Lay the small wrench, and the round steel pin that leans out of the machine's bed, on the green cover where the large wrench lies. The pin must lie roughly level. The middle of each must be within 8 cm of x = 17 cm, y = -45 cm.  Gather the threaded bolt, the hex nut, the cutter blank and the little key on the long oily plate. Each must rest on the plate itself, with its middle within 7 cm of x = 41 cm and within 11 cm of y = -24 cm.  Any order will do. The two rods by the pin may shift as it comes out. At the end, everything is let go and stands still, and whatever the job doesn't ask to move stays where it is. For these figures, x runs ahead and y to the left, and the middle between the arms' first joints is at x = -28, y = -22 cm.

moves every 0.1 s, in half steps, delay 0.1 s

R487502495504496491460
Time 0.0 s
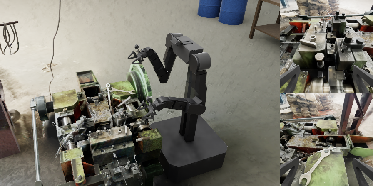C534 R480722698412534466464502593099e548773742 L503764580412534466464499593100e615777612

R474502490508494479460
R454492485512492475460
R446494478515490471478
R448516485538488467495e280202720
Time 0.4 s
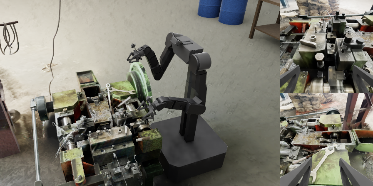C534 R475721694421548461459508591044e529757753 L503764580412534466464499593100e615777612

R444522483536492460500e328230615
R444524479533496459500e373280537
R440516484531502469500
R450520468524502471500
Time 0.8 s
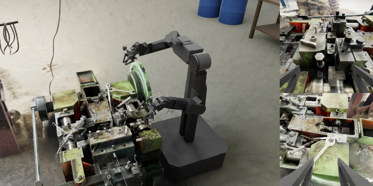C534 R466724690439573469455501589044e501717771 L503764580412534466464499593100e615777612

R461528457520504465500
R462524447519506467500e440406428
R464524444518510470500
R471530442518514470500
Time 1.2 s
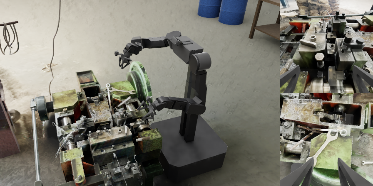C534 R461730681459589480458501591044e490700760 L503764580412534466464499593100e615777612

R482540440516514468500e459448403
R482536440515518471500
R484534441512522473500
R493540440511522472500
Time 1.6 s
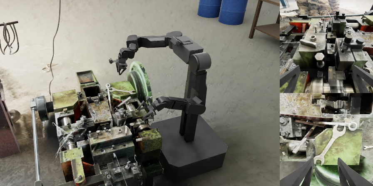C534 R460739669481598492469501595044e483693743 L503764580412534466464499593100e615777612

R493540444511524472500
R496538447509526471500
R495536451506528472500
R499538452504528472500
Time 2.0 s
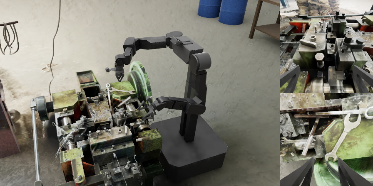C534 R461748659502600499485501599044e481692726 L503764580412534466464499593100e615777612

R500542455504528472500
R503552458504528472500
R509562460503530469500
R513574464501530468500
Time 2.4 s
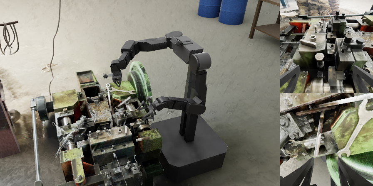C534 R462755650520598499503501600044e482695714 L503764580412534466464499593100e615777612

R513574466499530470500
R514574469496526471500e514538452
R510572474498522478500e513530456
R500546489504514491500
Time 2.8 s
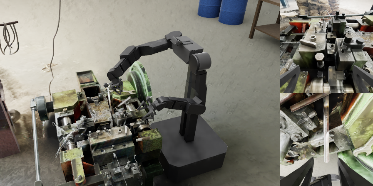C534 R464768644537593491519502598044e483702706 L503764580412534466464499593100e615777612

R507544494502510490500
R509546493499508491500
R512548490499508491500
R515542489499506491500e507506477
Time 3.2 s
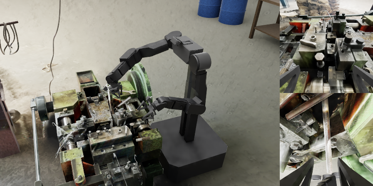C534 R464775644540591490524500597044e485705702 L503764580412534466464499593100e615777612

R510530491498504493500e504496478
R492520503505500504500
R490510498
R496510494
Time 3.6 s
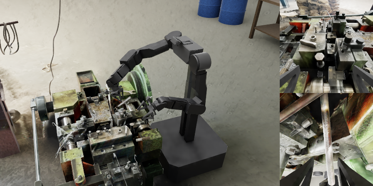C534 R465780643542590488526500597044e486707700 L503764580412534466464499593100e615777612

R500516494
R505520493
R506518496
R510516497
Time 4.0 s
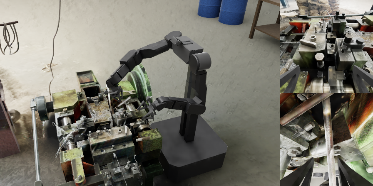C534 R465782643542590488526501597044e486707699 L503764580412534466464499593100e615777612

R507510498
R505510498
R506510496
R507510498
R508506497
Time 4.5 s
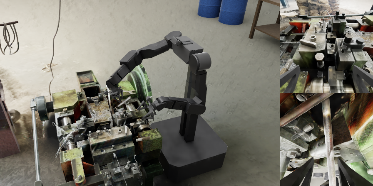C534 R465783642542590488526500597044e486708698 L503764580412534466464499593100e615777612

R503504497
R501500496
hold
hold
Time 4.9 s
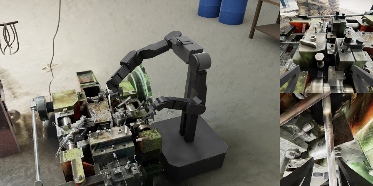C534 R466783642542590489526500597044e486708698 L503764580412534466464499593100e615777612

hold
R509504504500494504500
R517508506503486510500
R526508505502484507500
R520510510502488507500
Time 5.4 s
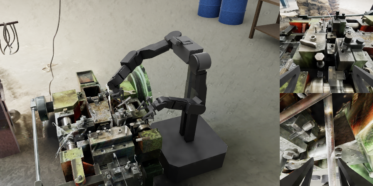C534 R468784641538592492520501598044e486709699 L503764580412534466464499593100e615777612

R513510511502490507500
R513510511500490504500
R514508509500492504500
R511510511501494503500
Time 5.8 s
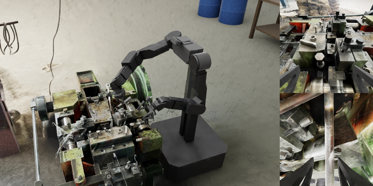C534 R470786642534594494514501599044e486710701 L503764580412534466464499593100e615777612

R509512510
R503508508
R502504507
R500500506
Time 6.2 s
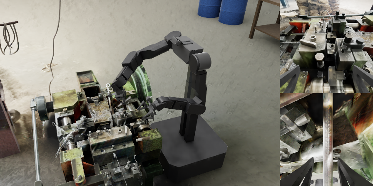C534 R471787643535594495513500599044e486711701 L503764580412534466464499593100e615777612

R499500508
R500500506
R498500506
R498502506
R498500506
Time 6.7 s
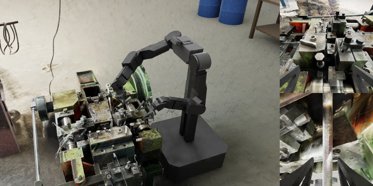C534 R471787643535594495513500599044e486711702 L503764580412534466464499593100e615777612

hold
hold
hold
hold
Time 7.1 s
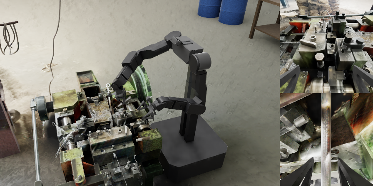C534 R471787643535594495513500599044e486711702 L503764580412534466464499593100e615777612

R501500498499498502460
R501500498499498502460
R500500500500500500470
R500500500500500500485
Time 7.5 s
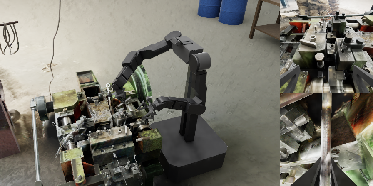C534 R471787643534594495512501599016e486711702 L503764580412534466464499593100e615777612

R500500500500500500485
R500500500500500500485
R507490498
R516482497
R529464496
R543450493
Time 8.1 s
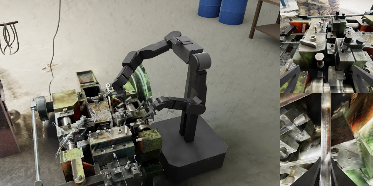C534 R472785644532595496514499599016e486711704 L503764580412534466464499593100e615777612

R552442486497496497490
R500500500500500500490
R500500500500500500490
R487510512509512504490
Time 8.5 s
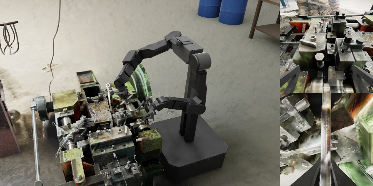C534 R474783644531595496513500599016e485711706 L503764580412534466464499593100e615777612

R500500506504506500490
R500502504
R500502504
R506496502501502496490
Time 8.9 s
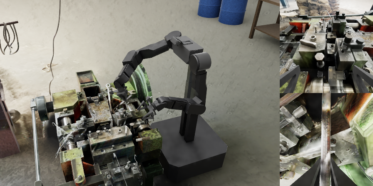C534 R474783644530595497515499599016e485711706 L503764580412534466464499593100e615777612

R510492502500500496490
R517484500498498493490
R523476500497498492490
R529470496497498492490
R536468490497496492490
R540464485497494492490
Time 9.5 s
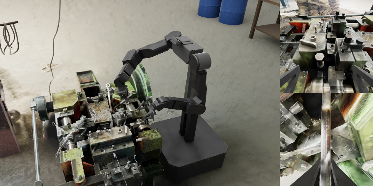C534 R476780646532595497516498599016e485710708 L503764580412534466464499593100e615777612

R543462482494494493490
R541454481494494493490
R539446481493494495490
R530432483496490499490
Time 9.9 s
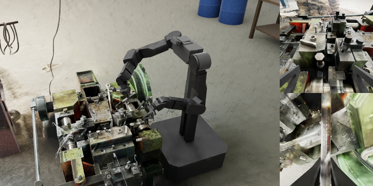C534 R482775645534594497516497599016e484708708 L503764580412534466464499593100e615777612

R519420484496484500490
R503410486495480507490
R491408490496478509490
R492434493497484507490
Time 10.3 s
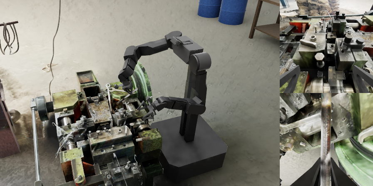C534 R486763644536593500505498600016e483700708 L503764580412534466464499593100e615777612

R489462494497494507490
R498484495
R500488496
R500488496
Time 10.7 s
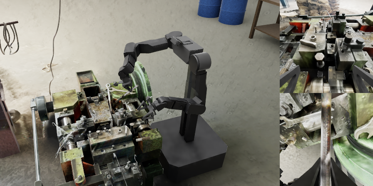C534 R485760644534594501502498600016e482695707 L503764580412534466464499593100e615777612

R500488496
R498488495
R497490497
R497490497
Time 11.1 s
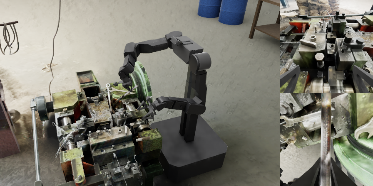C534 R485759644534594500502499600016e482694708 L503764580412534466464499593100e615777612

R497490497
R497492497
R498494499
hold
hold
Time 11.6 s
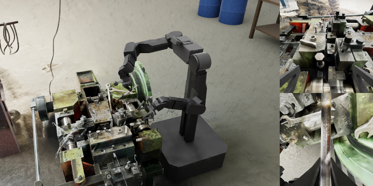C534 R485758643534594500502499600016e482693708 L503764580412534466464499593100e615777612

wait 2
R494498511500488504490
R488494521500478506490
R481492538502470511490
R479496543501464513490
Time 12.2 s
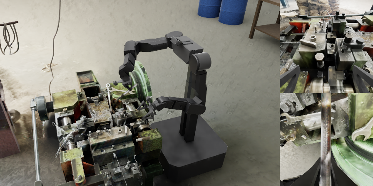C534 R483757646530595502488501599016e482689710 L503764580412534466464499593100e615777612

R480500546501462513490
R480500546501462513490
R480500546499462515490
R480500546499464515490
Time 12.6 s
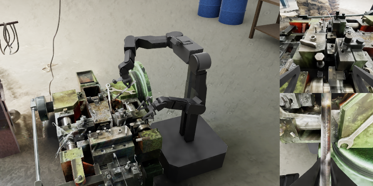C534 R479756654520598507461501592016e481682717 L503764580412534466464499593100e615777612

R483502545498464512490
R481502544498462512490e503462537
R481504544496462511490e504462540
R480500548496464509490
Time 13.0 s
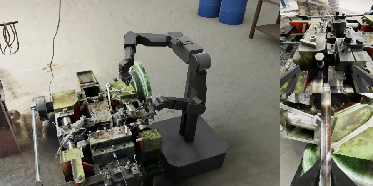C534 R476756661511599508438501578016e481677726 L503764580412534466464499593100e615777612

R479506545494464511490
R480510548494466511490
R480510546495466509490
R479510543495464509490
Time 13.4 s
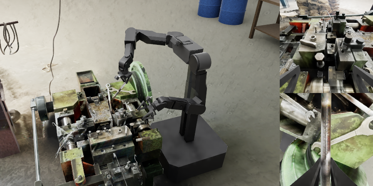C534 R472756669504600503419501558016e483674736 L503764580412534466464499593100e615777612

R477510543493466508490
R477512545491466507490
R476512547491466507490
R476514547492468505490
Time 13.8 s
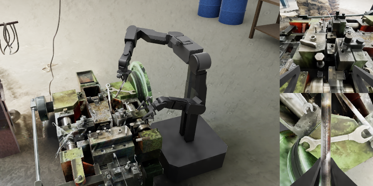C534 R470758676499600496406501533016e485674746 L503764580412534466464499593100e615777612

R473516543492468505490
R466516545492470505490e512522547
R463518548492470503490e513526545
R468524546489472500490
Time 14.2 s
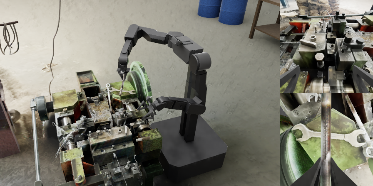C534 R466758683499599487400499505016e487675754 L503764580412534466464499593100e615777612

R472534547492470499490
R473532548492470499490
R470532551492472499490
R470532551493472497490
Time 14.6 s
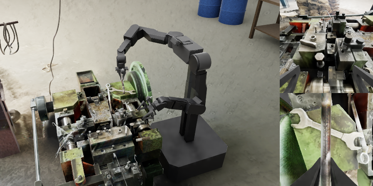C534 R463761690504598479403499477016e489677760 L503764580412534466464499593100e615777612

R469532548493472495490
R470532546491472495490
R470532544491472495490e499542504
R475534544492472493490
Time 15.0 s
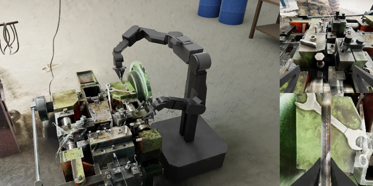C534 R459765699512596475412498452016e490681761 L503764580412534466464499593100e615777612

R477538538491472490490
R480540537493472491490
R486542520491474490490
R498544510493478489490
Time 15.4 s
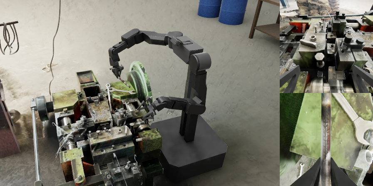C534 R454770708522593471425498434016e489686761 L503764580412534466464499593100e615777612

R502546511499482491490
R502540518505486493490
R498532516505492498490
R495524507
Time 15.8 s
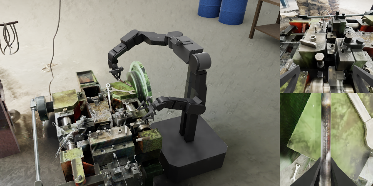C534 R454776710528592473432499427016e487687757 L503764580412534466464499593100e615777612

R497522501501498498490
R499526502501496496490
R500532506505496498490
R503534508505496498490
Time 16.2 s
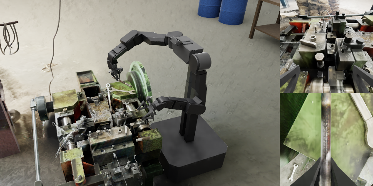C534 R453777710528592472433498426016e487688756 L503764580412534466464499593100e615777612

R506532507
R508528507
R508524507
R507522505
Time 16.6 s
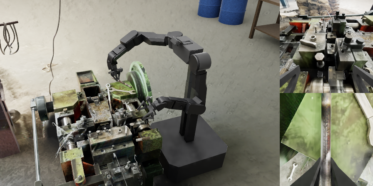C534 R452778710529592472434498425016e487688755 L503764580412534466464499593100e615777612

R507522505
R507518503
R505508504
R499502502
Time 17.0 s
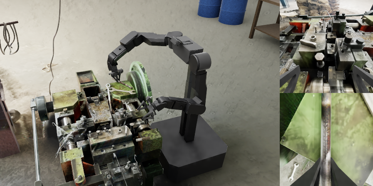C534 R453781711530592474434500425016e486690754 L503764580412534466464499593100e615777612

hold
hold
hold
hold
R501500498500500500527
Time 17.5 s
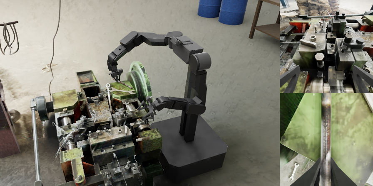C534 R453781711530592474434500425016e486690754 L503764580412534466464499593100e615777612

R501500498500500500527
R500500500500500500523
R500500500500500500506
hold
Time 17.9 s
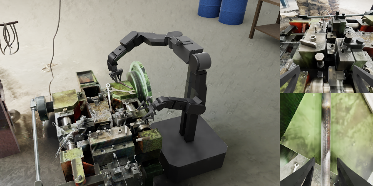C534 R453781711530592474434500425041e486689754 L503764580412534466464499593100e615777612

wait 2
R500480500
R500460500
R499438485499502504500
R505428474499506504500
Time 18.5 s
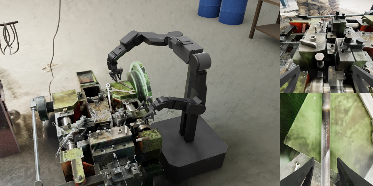C534 R453776710529592475433501426041e486687755 L503764580412534466464499593100e615777612

R515444454499510504500
R518460441500512504500
R524478430499510504500
R531498428500510500500
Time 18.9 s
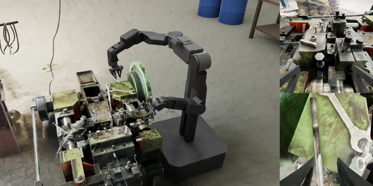C534 R454765700522594473426498433041e487685755 L503764580412534466464499593100e615777612

R536510426503510499500e488504470
R531510428504512501500e487488461
R528508442509510504500
R526500437507510503500
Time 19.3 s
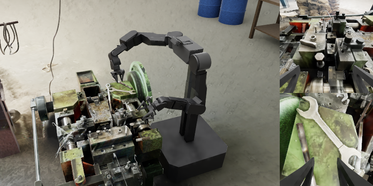C534 R460767685519594473419499442041e485686750 L503764580412534466464499593100e615777612

R528502431506508502500
R531506430506508502500
R532506431506510502500
R530506432506510502500
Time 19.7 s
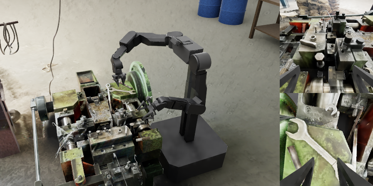C534 R463768671514596475413499451041e483686742 L503764580412534466464499593100e615777612

R531506428506508502500e493514457
R531510430506508502500e494520455
R536516426501512498500
R543526431505510498500
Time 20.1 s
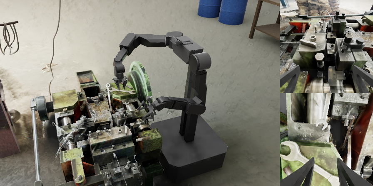C534 R465769657507597477408497460041e481687732 L503764580412534466464499593100e615777612

R545528432505510498500
R543528431505510498500
R544534435506510496500
R538536439506510496500e503544446
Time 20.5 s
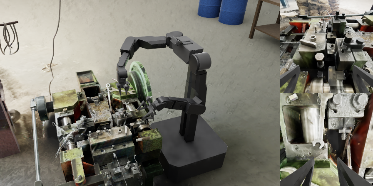C534 R471772643504598480405497469041e481691722 L503764580412534466464499593100e615777612

R524528464504506495500e503536469
R514528473500508496500
R504528478503510499500
R510530474503508499500
